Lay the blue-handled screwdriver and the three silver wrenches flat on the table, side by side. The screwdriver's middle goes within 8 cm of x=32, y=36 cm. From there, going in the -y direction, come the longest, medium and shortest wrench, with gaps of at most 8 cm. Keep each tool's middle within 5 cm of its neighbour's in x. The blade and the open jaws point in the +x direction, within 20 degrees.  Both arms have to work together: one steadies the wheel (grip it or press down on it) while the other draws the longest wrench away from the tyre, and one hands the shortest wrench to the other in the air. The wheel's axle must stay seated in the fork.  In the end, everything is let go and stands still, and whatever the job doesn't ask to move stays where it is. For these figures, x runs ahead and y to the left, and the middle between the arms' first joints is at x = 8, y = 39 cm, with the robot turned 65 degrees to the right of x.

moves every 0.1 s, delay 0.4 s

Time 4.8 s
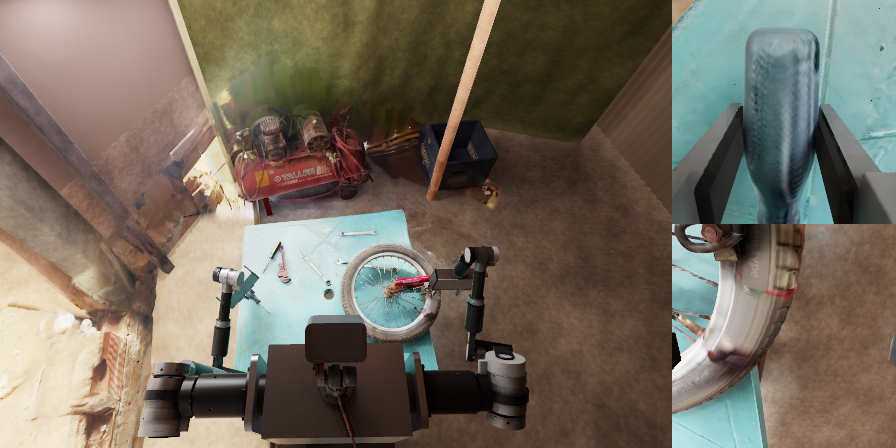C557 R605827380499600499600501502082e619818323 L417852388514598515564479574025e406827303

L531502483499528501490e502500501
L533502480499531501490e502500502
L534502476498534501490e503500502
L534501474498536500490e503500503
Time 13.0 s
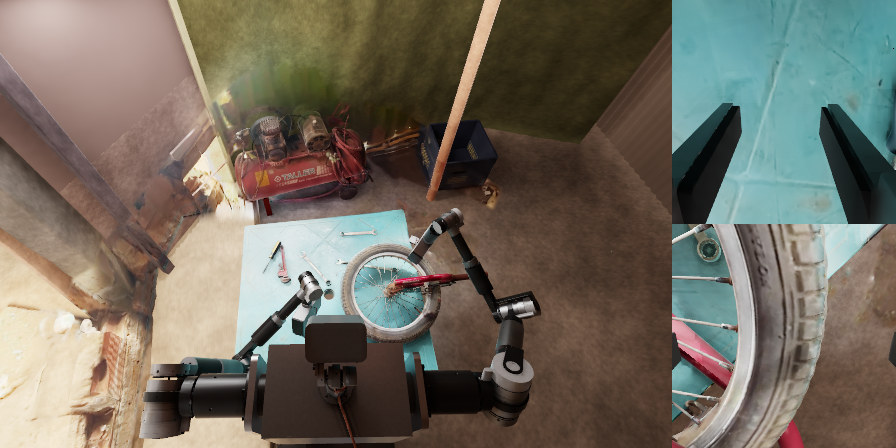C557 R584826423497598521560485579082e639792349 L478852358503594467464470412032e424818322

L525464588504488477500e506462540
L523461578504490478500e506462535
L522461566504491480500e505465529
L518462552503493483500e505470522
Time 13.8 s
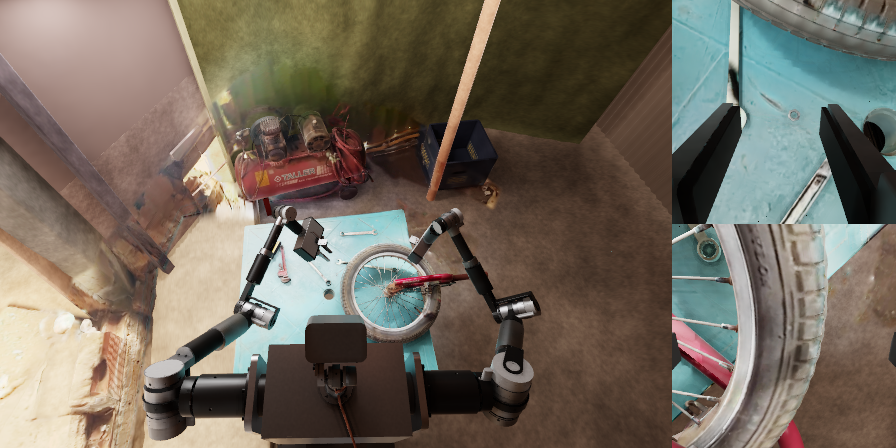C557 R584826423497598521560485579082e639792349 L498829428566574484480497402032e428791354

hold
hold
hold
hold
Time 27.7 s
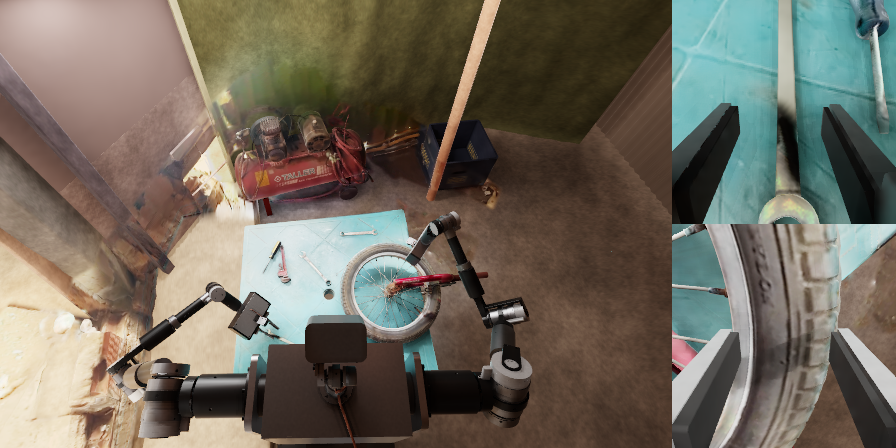C557 R583830425497598520557485581034e632798347 L445852351565569469458499409033e337797307

hold
R498499505501500501500e497500501
R491497519503501503500e488500505
R481496536505501506500e476499511
R472496549506501508500e465498514
R465497556507501509500e456496517
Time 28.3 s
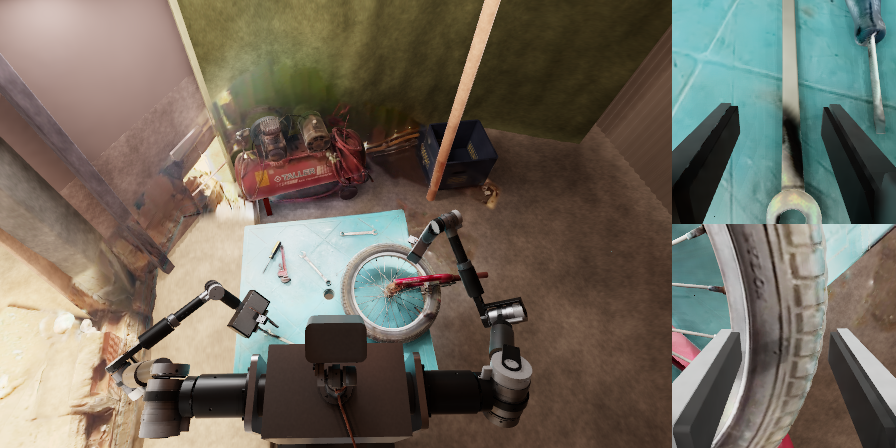C557 R582828426496598521557485581034e629798348 L444851351565569469458500409033e336797308

R457501557507499510500e449494516
R450509553505498509500e444491515
R442516546504497508500e440488513
R434522535503495506500e440486509
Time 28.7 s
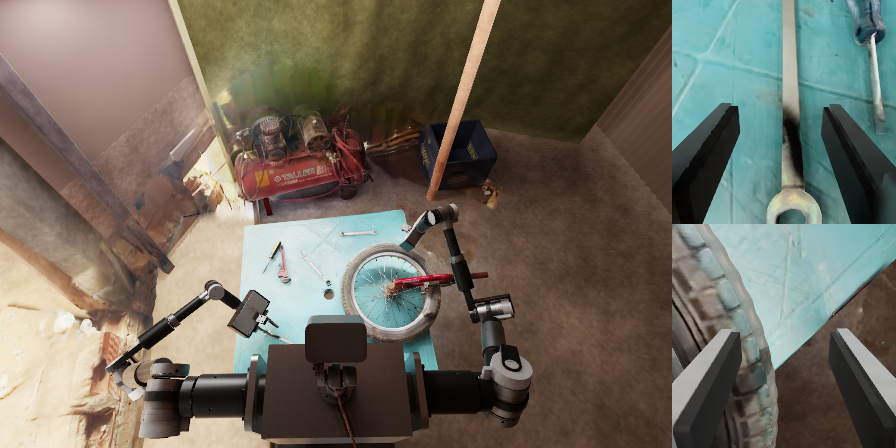C557 R572827446487594531560483578034e616797352 L444851351565569469458500409033e336797308

R429529521501493504500e443485505
R423529508501491503500e446484501
R427529497501491503500e454486498
R434523492501491502500e462487497
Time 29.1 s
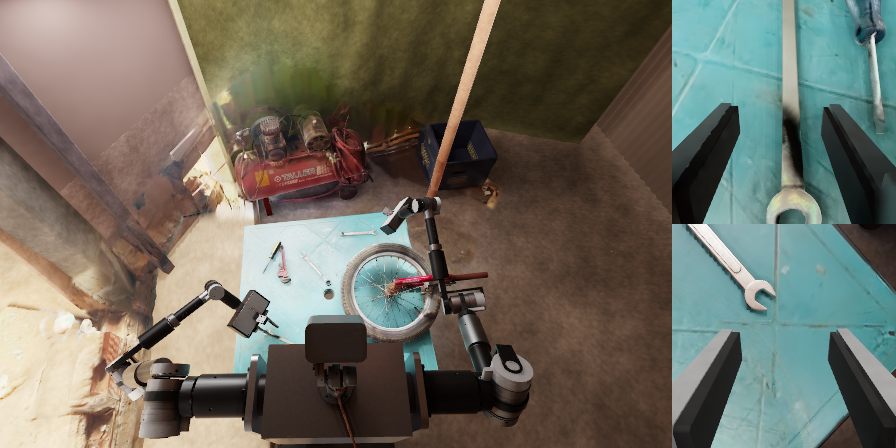C557 R546835468474589537557484580034e590792357 L444851351565569469458500409033e336797308

R447518488500492501500e471488498
R469510491499495501500e484493499
R487503496e494496500
R497500499
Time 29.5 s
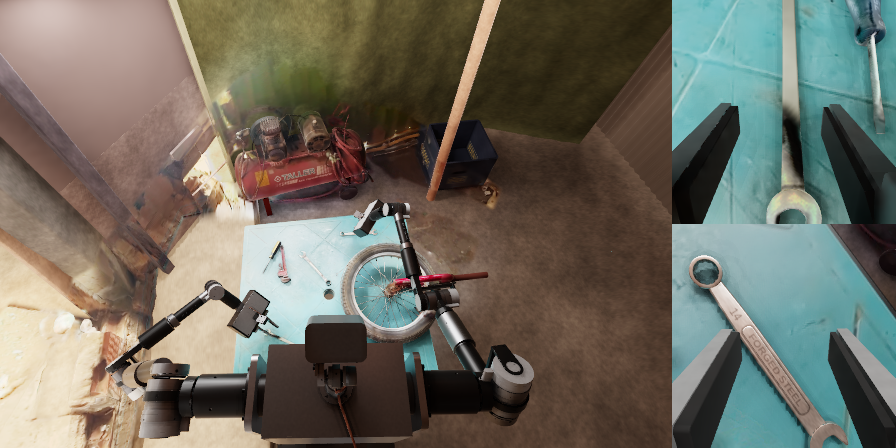C557 R520846468468588535548483586034e574788357 L444851351565569469458500409033e336797308

hold
hold
hold
R499507501e500498502
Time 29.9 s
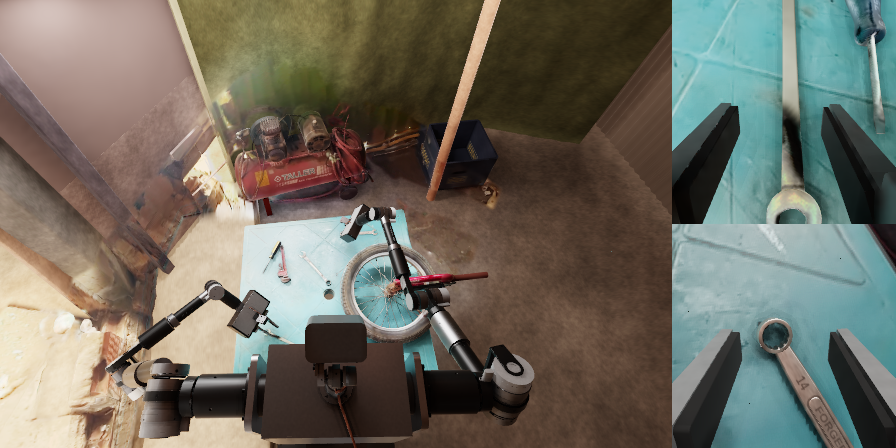C557 R511848465465588533544484588034e568785357 L444851351565569469458500409033e336797308

R497519503e500493505
R497521502e501491506
R498509500e501494504
hold
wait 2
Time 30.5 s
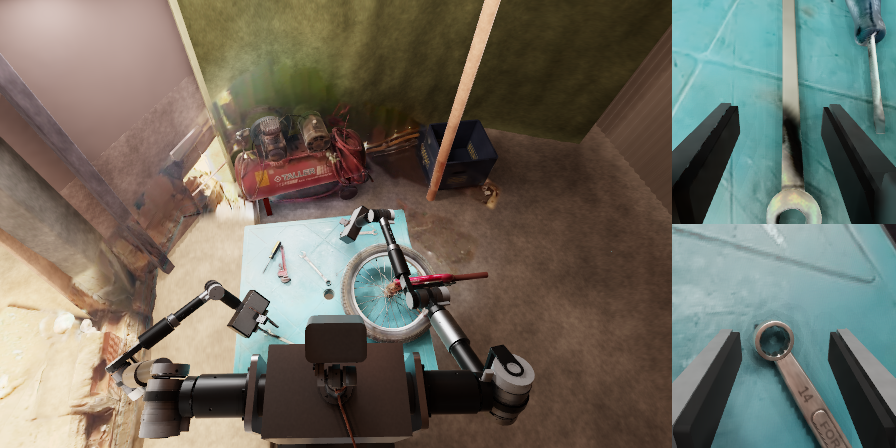C557 R510855466465588533544485588034e568784358 L444851351565569469458500409033e336797308

hold
L502503506501500501500e504503503
L506508523504502503500e516509514
L513512544508505505500e532515531
L522510563511507508500e549516547
L530504574512509511500e563511560
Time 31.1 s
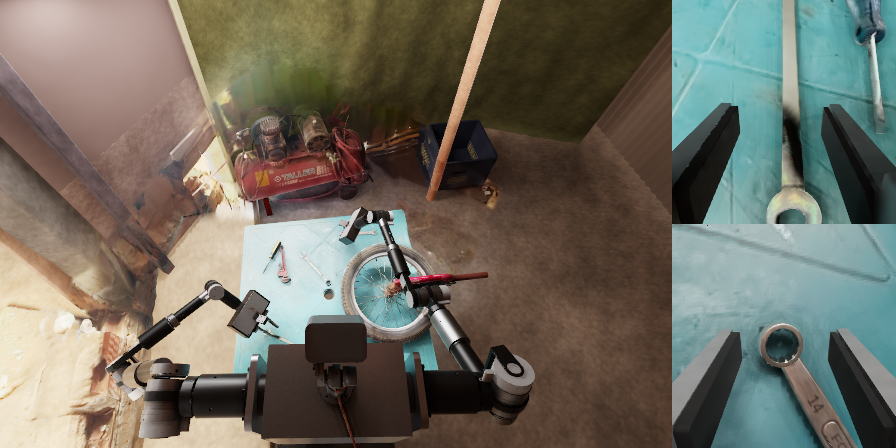C557 R510855466465588533544485588034e568783358 L444852352565570470458500409033e340798311

L540492582514511513500e577500570
L546476583515512515500e585485573
L549460579515513518500e591469572
L549446570515513519500e590456563
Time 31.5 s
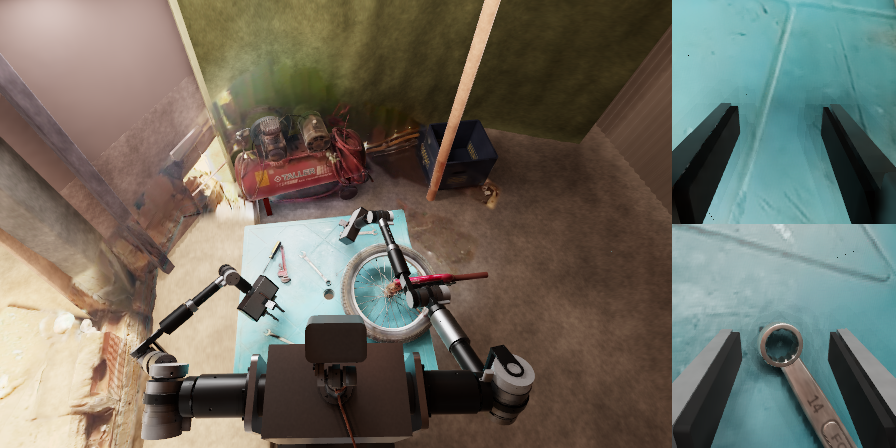C557 R510855466465588533544485588034e568783358 L451857377551582475449506414033e358801328

L544439556514512519500e583449550
L536439543513509517500e569449535
L528448528510506514500e553458522
L518466515506504508500e533473511
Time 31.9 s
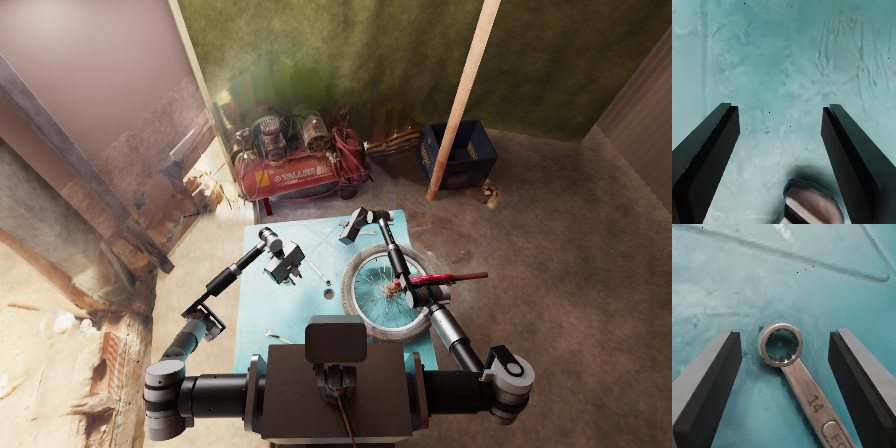C557 R510855466465588533544485588034e568783358 L470840413518598488430504429033e394789356

L508486505502502502500e512490504
L502497501
hold
hold
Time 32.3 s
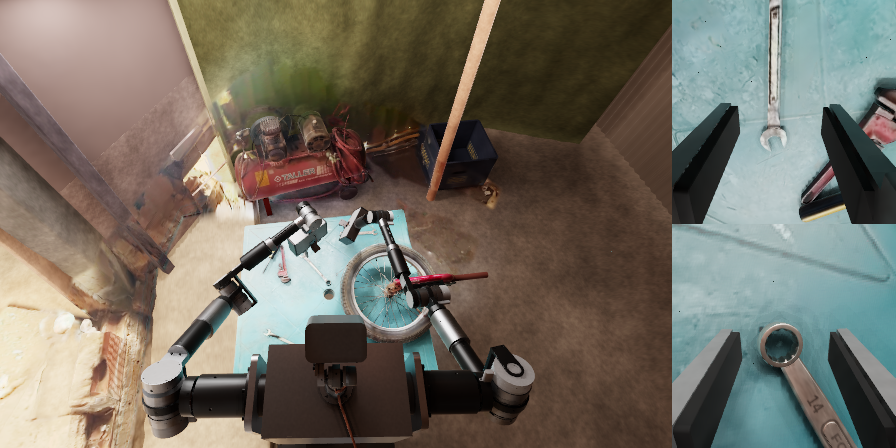C557 R510855466465588533544485588034e568783358 L480822423501600500424500435033e414776367

hold
L501518501e500507496
L502557501e500522489
L501585498e500532483
L499571494e500526485
L498532494e499512493
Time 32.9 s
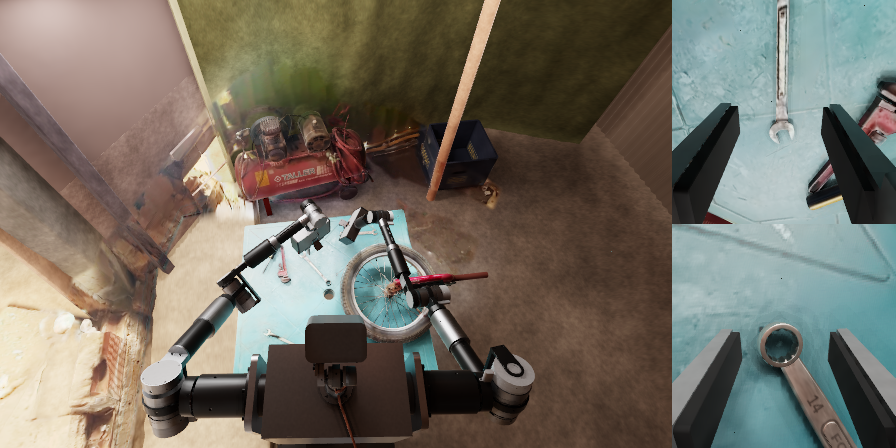C557 R510855466465588533544485588034e568783358 L480824424501600500424501435033e416777366

L499505498
hold
hold
hold
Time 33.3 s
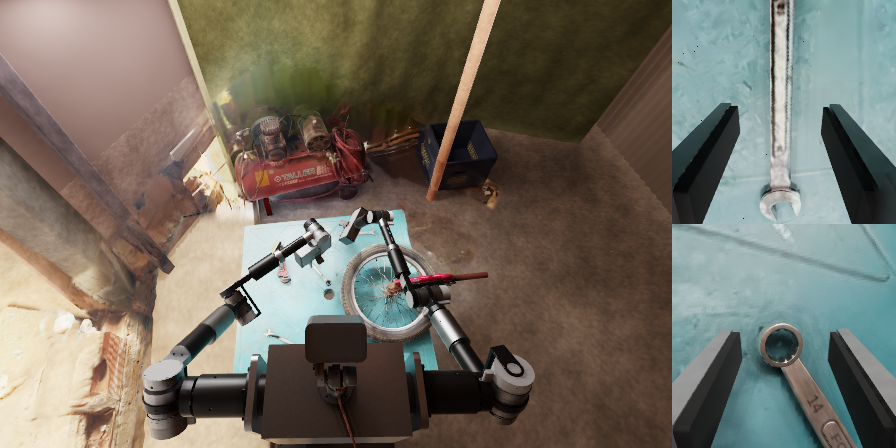C557 R510855466465588533544485588034e568783358 L480851423500600499424500435033e416784362

R501501500 L500506500
R501502500 L500512500
R500503500 L500514499
R500503500 L500512499
R500505501 L500512499
R500507502 L501513500
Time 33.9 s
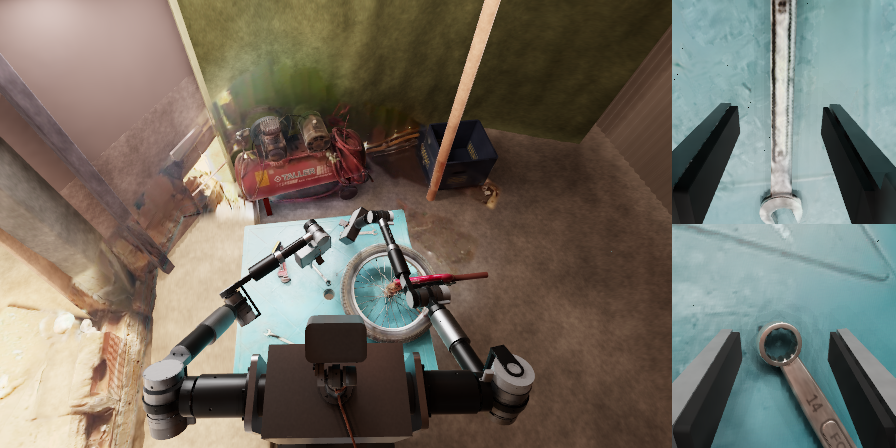C557 R510855466465588533544484588034e568783358 L480853423500600500424500435033e416785361

R500505500 L500509500
R499504500 L500506499e504506495
R498507501 L500507499e504507495
R499507501 L501507499
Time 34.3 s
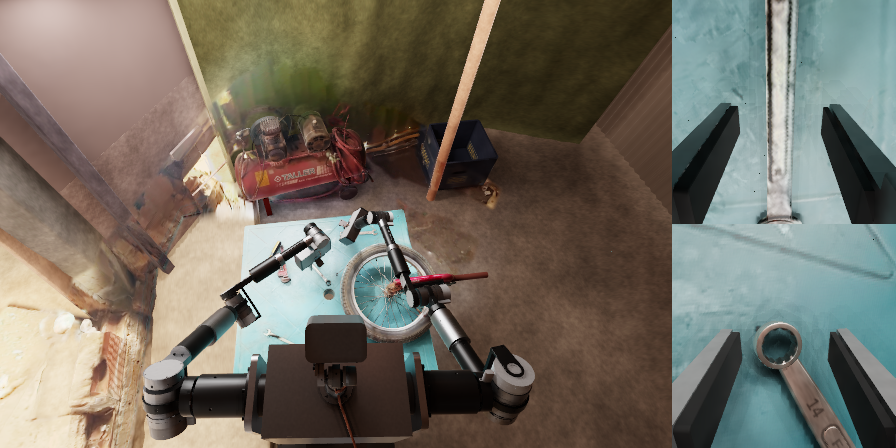C557 R510857467465588533544484588034e568782359 L480858423500600500424500435033e417787360

R500505501 L500506500
R500502500499500500467 L500503500500499500467
R500500500499500500467 L500500500500499500467
R500500500500500500477 L501500500500500500487
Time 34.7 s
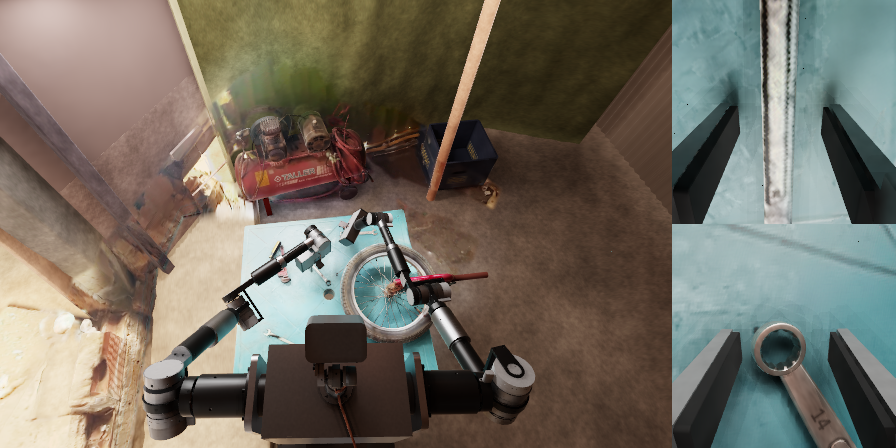C557 R509859467465588533544484588034e568781360 L480861423500600500424500435033e418788359

R500500500500500500477 L501500500500500500487
R500501500500500500477 L500500500500500500487
R500499500 L500494500
L500488500
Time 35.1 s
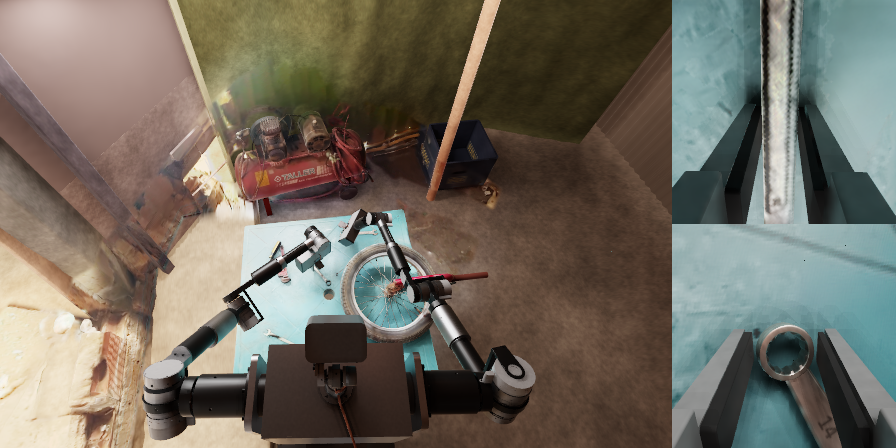C557 R509860467465588532544485589024e568779361 L480862423500600500424500435014e418788359

R500499500 L500486500
L501490500
R500499500 L500491498
R500498499 L499488496
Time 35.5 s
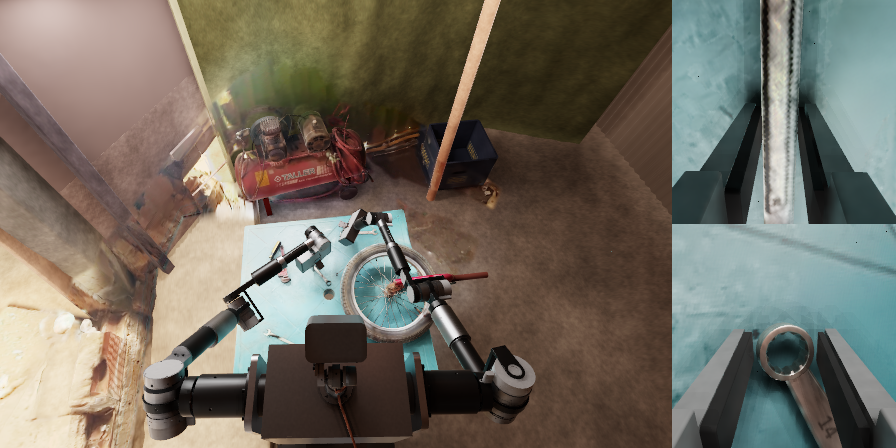C557 R509859467465588532544485589024e568779361 L480860422500600499424500435014e418788359

L499488495
R500499500 L499492497
L499493497
R501499500 L499492494
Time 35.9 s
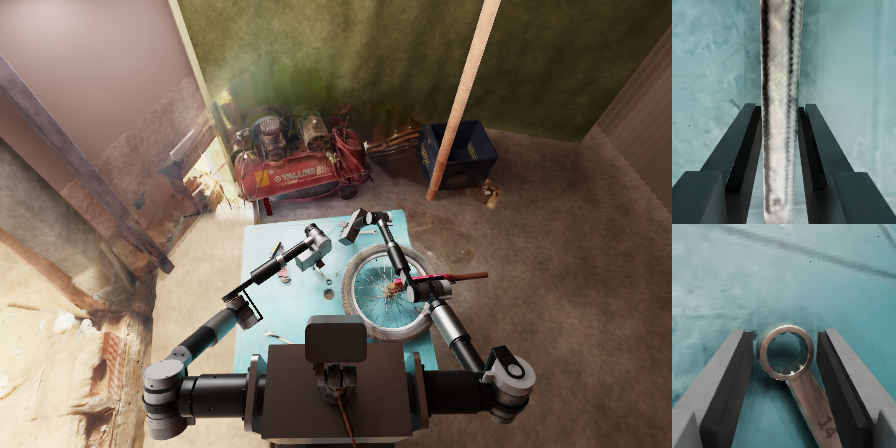C557 R509859467465588533544485588024e568779361 L480855421500600499424500435014e417788359

L499492494
R500499499 L499493495
L499495497
R500493500 L499493495
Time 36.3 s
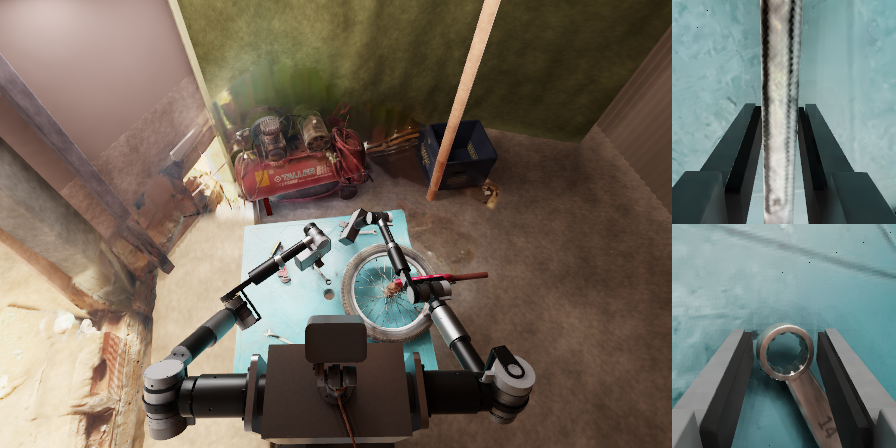C557 R509858467465588532544485589024e568780360 L480851420500600500424500435014e416788359

R501487499 L499490493
R502487498 L499489493
R502486499 L499489492
R501487499 L499489492
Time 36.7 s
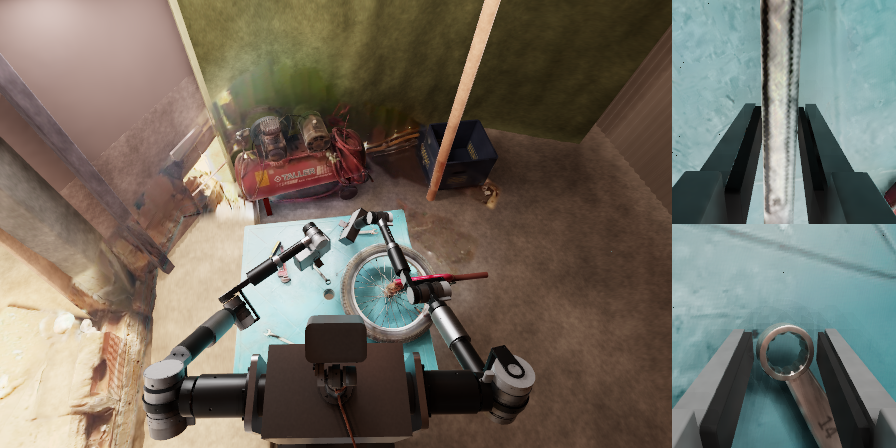C557 R510857467465588532544485589024e568781360 L479847418500600500424500435014e414789359

R501490500 L499492495
R501496500 L500497499
hold
hold
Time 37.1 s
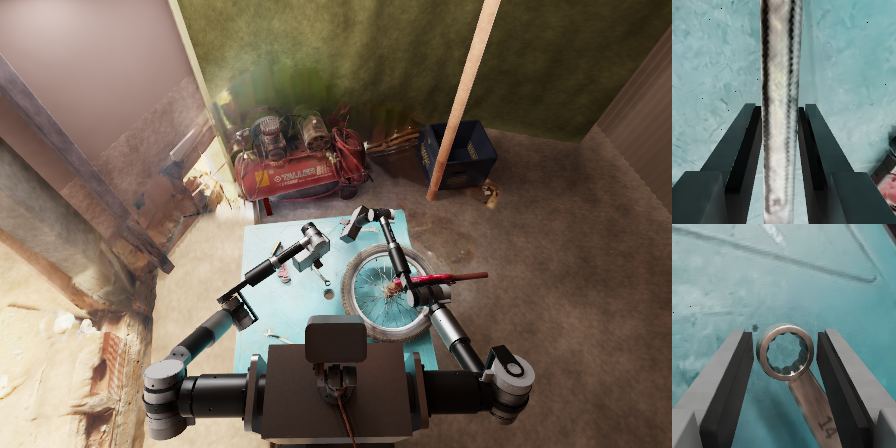C557 R511851467465588533544485588024e568783358 L479842414500600500424500435014e413789359

hold
hold
L501503493e501506495
L502511476501499501490e503522482
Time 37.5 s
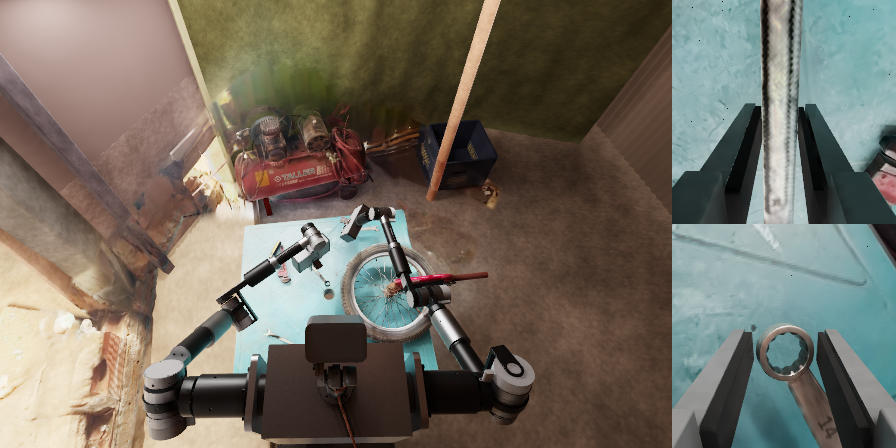C557 R511850466465588533544485588024e568783358 L479842414500600500424500435014e413792357

L503519455501496502490e506540465
L503522437501493501490e509551448
L501519426501489499490e511555434
L493514421500485499490e512552424
L487506424499482498490e512543422
L482502432497481497490e510532428
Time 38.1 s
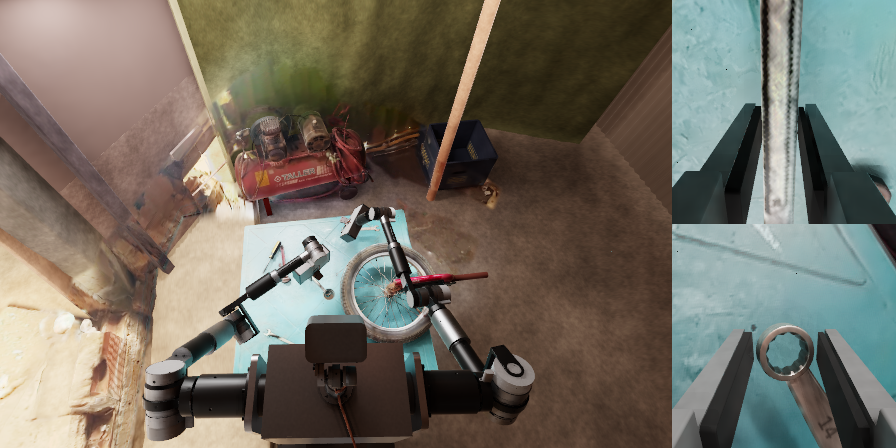C557 R511850466465588533544485588024e568783358 L479848397497600502429500430014e415804344

L483502444497483497490e507521440
L488499466498489499490e505511463
L496501486498497500490e503504486
L500501497
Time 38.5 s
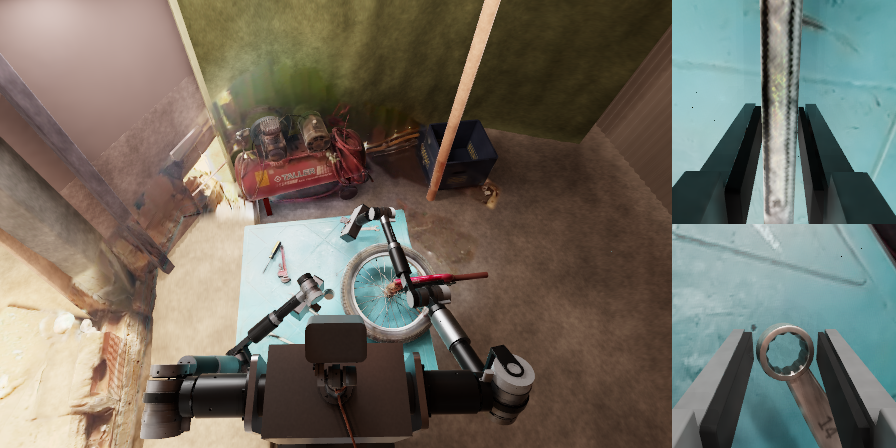C557 R511850466465588533544485588024e568783358 L474850366499600502450501414014e420822317

L501500500
hold
hold
hold
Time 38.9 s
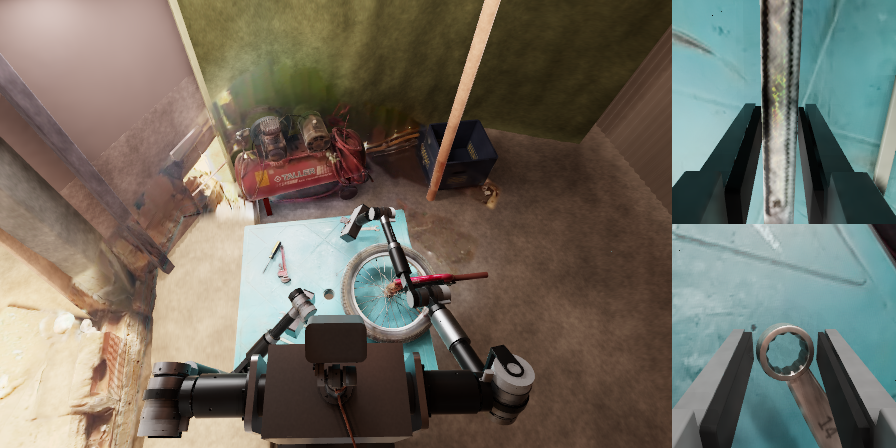C557 R511850466465588533544485588024e568783358 L471851357499600499458499409014e421826304

hold
L499505497
L498510493
L497512492
L498512492
L498511492
L498511496e489502497
L499511499e490501500
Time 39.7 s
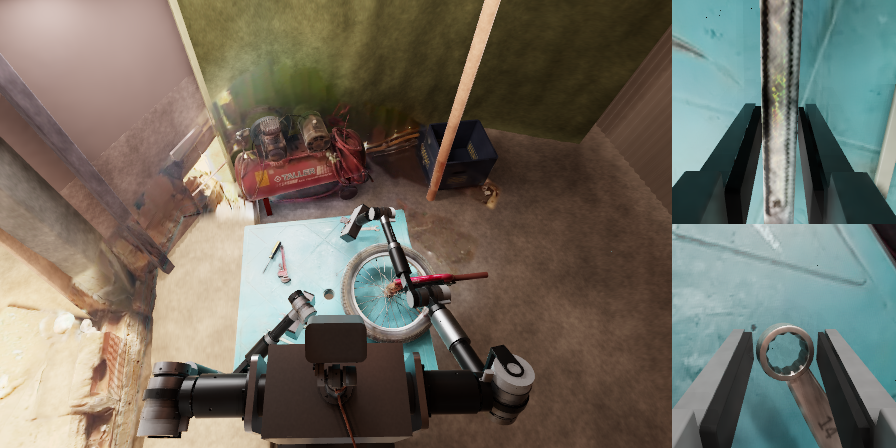C557 R511850466465588533544485588024e568783358 L470853356500600500458500409014e420827302

L499510499
L500509500
L500507500
L499505499
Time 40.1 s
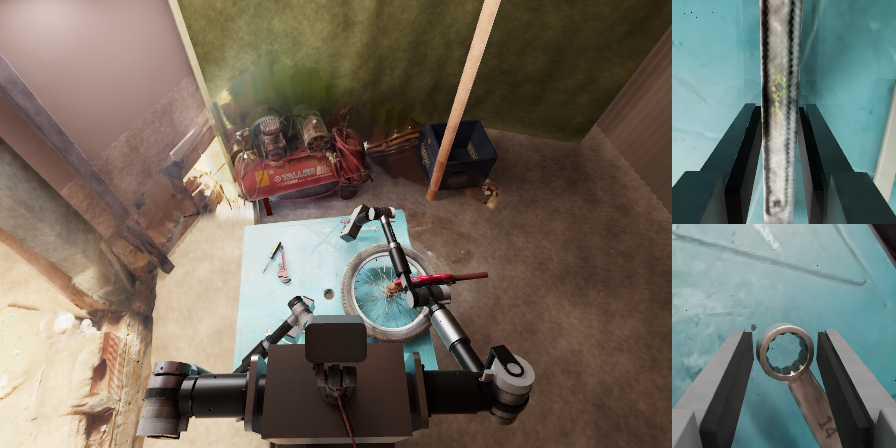C557 R511850466465588533544485588024e568783358 L470859354500600499458499409014e417828299

L500502499500500500514
L500501500500500500514
hold
hold
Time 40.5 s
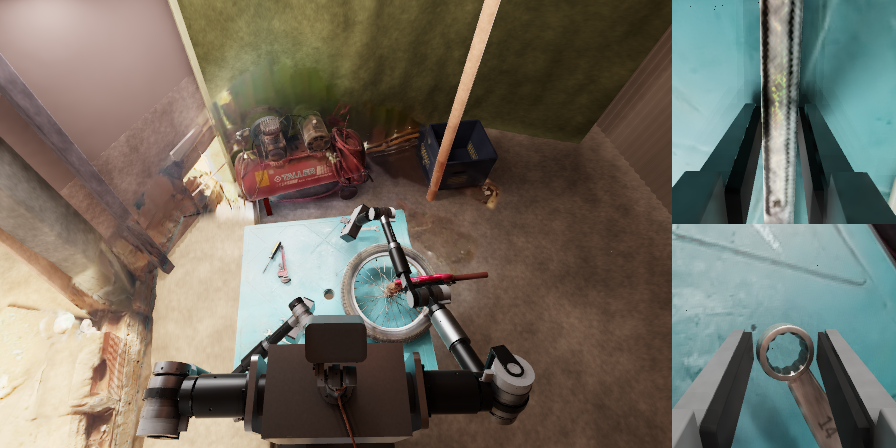C557 R511850466465588533544485588024e568783358 L470861354500600500458500409014e415828299

hold
hold
L500494500
L500488500
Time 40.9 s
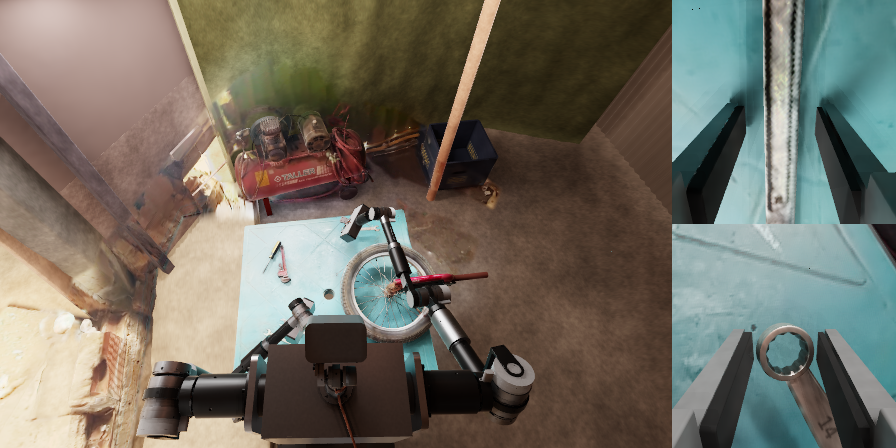C557 R511850466465588533544485588024e568783358 L470861354500600500458500409028e415828299

L500486500
L500486500
L501490501
L501490501500500499508
L501487500500500500508
L501492500
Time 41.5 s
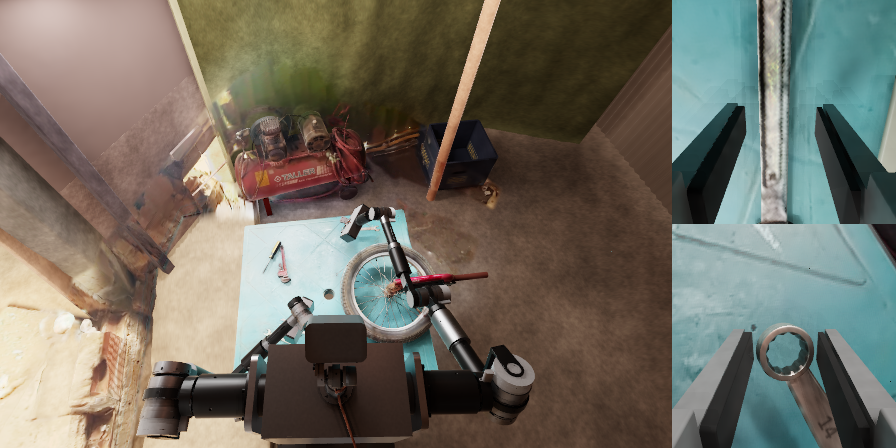C557 R511850466465588533544485588024e568783358 L469857353499600499458499409028e417828300

L501498501
hold
hold
L499500503500500499500e499500502
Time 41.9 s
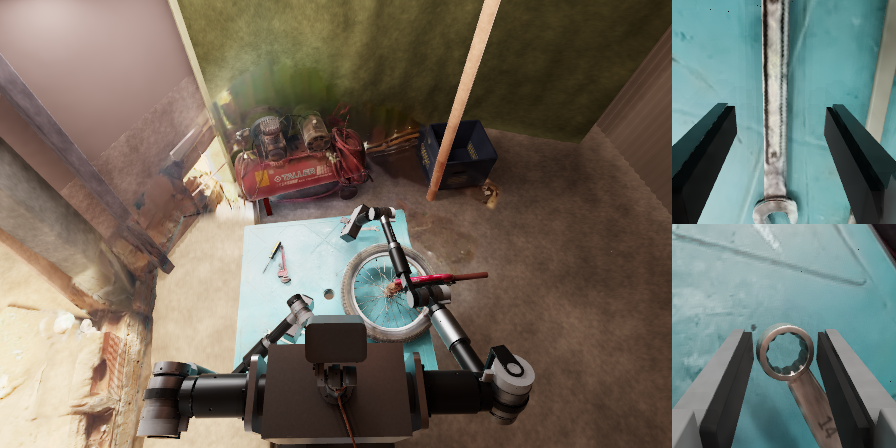C557 R511850466465588533544485588024e568783358 L470852353499600499458499409036e418827302

L497498510498501497500e497498509
L495494520495502495500e495495520
L493489530495503493500e493492529
L492482536495504490500e490490533
L492474539495504486500e490487536
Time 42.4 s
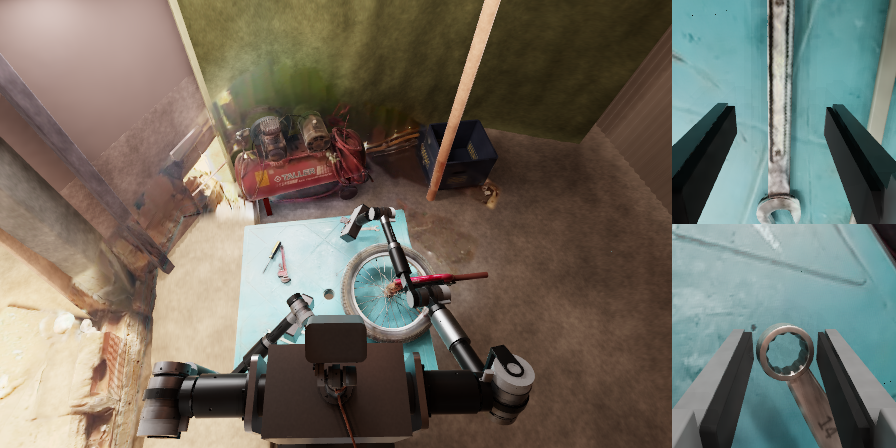C557 R511850466465588533544485588024e568783358 L469851356503600497457498410036e417826306

L493466541497504484500e490485536
L495461540498504483500e490483535
L496458536499504483500e491483532
L496458531501503485500e493484527
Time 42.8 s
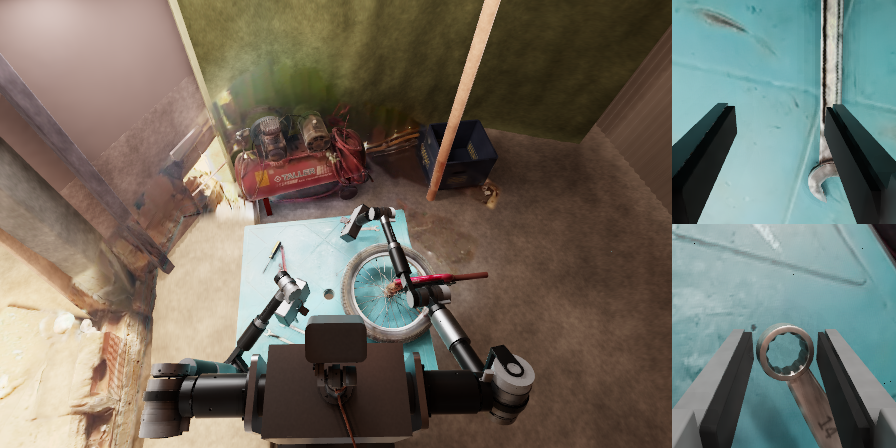C557 R511850466465588533544485588024e568783358 L467845368518598488451498413036e414822317

L497465523502502488500e495488520
L498478514501502492500e497493512
L499492506e498497505
hold
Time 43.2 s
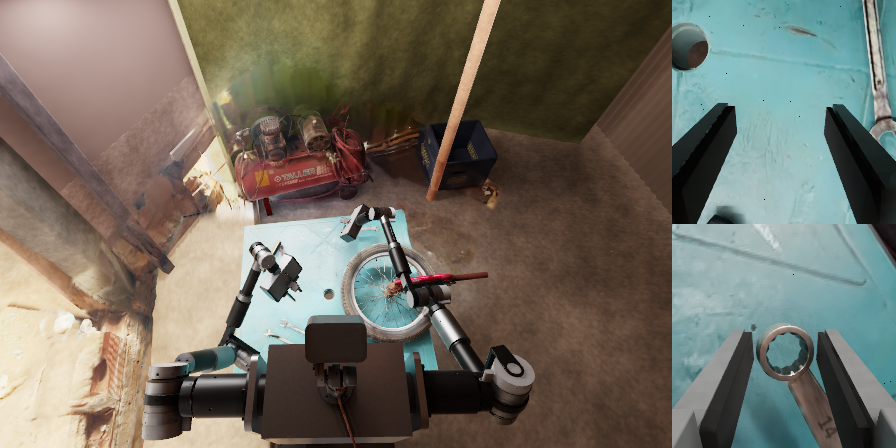C557 R511850466465588533544485588024e568783358 L466827383541590485446510417036e411816329

hold
hold
hold
R499499499500499500490e500500500
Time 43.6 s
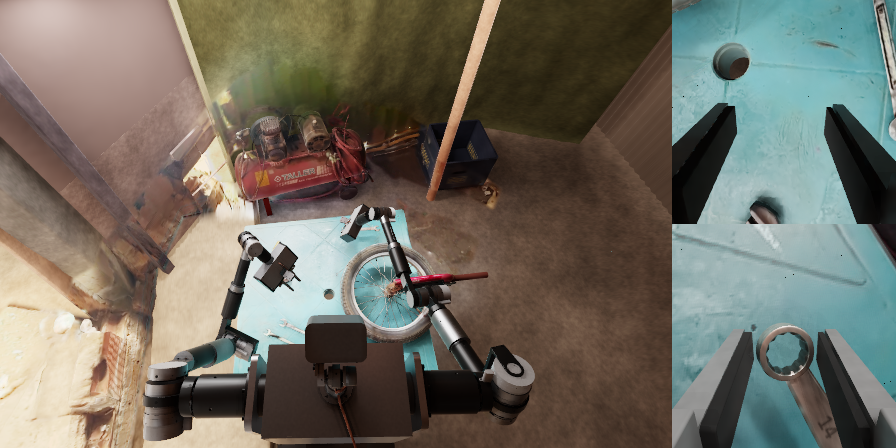C557 R511850466465588533544485588024e568783358 L465822386546587485445515418036e410814333

R497497496501496499490e500501499
R495494493502491497490e500502499
R493492490502486496490e500502499
R490490486503483495490e500503498
R487488481504479494490e500506496
R485487476505475493490e500506496
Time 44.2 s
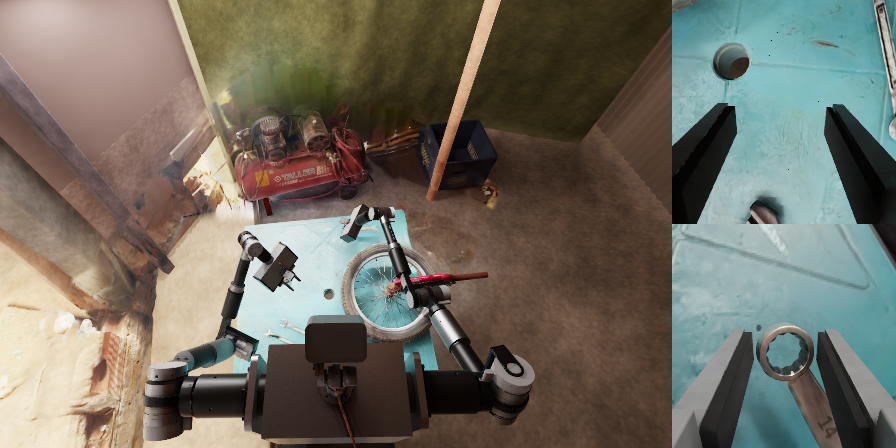C557 R510849465465588531538483591024e568784358 L465822386546587485445515418036e410814333

R483486470505472492490e501507496
R481487464505469492490e501507496
R480488459505466492490e501507496
R479489452504464492490e501507496
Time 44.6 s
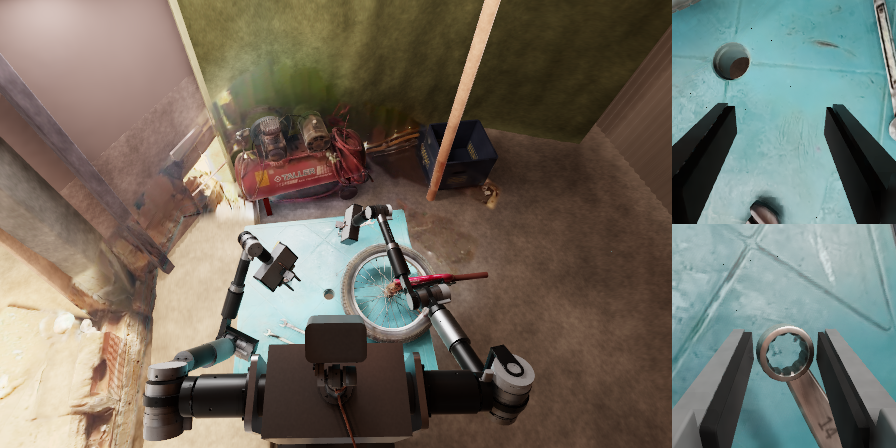C557 R504844456464590525505475597024e568785357 L465822386546587485445515418036e410814333

R481491447504462492490e501508495
R483494442504460492490e502508495
R486497439503460493490e503508495
R491498438502460493490e503507496
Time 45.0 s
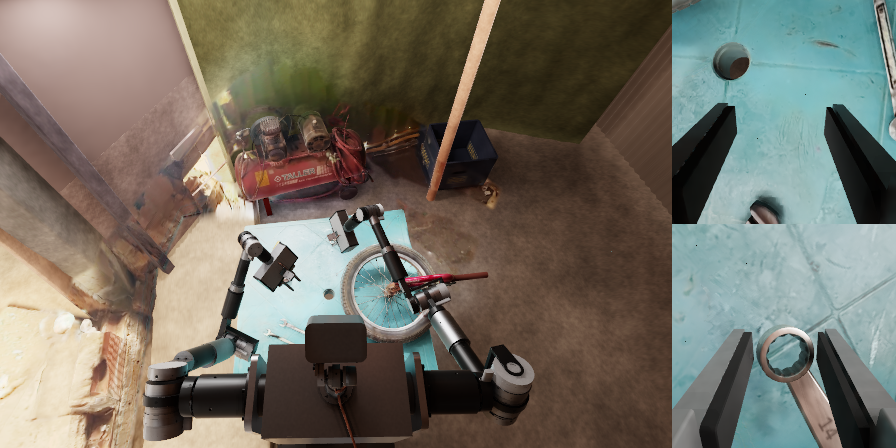C557 R496838437465593512453472583024e569788355 L465822386546587485445515418036e410814333

R496500437501460493490e502506496
R500503439500461493490e502506496
R504503442499464494490e502505497
R508503447499467494490e503505497
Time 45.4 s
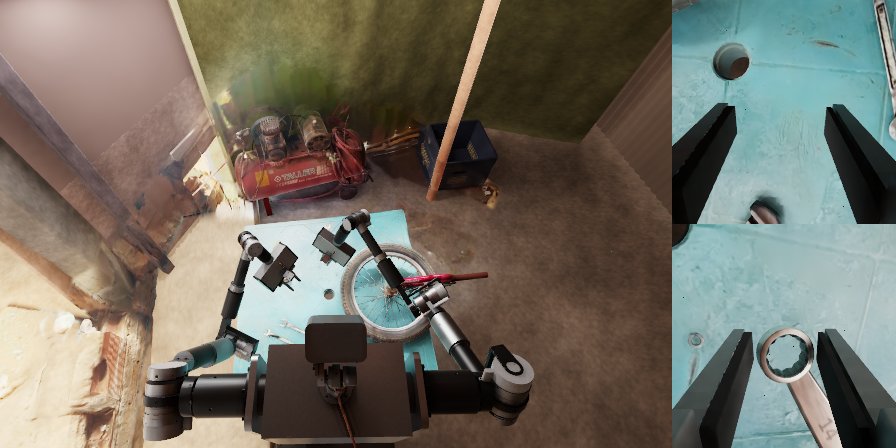C557 R490836410473596497410477538024e569791353 L465822386546587485445515418036e410814333

R510503452498470495490e502504497
R510503461497474496490e501503498
R509503469498479496490e501502499
R508502477498485497490e501502499
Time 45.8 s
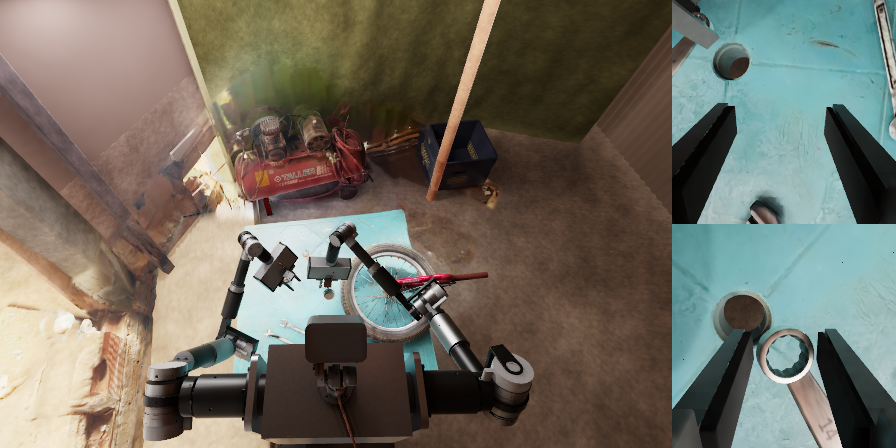C557 R492837385488598484402486483024e570794352 L465822386546587485445515418036e410814333

R505501487499492499490e501502499
R501500496e501501500
hold
hold
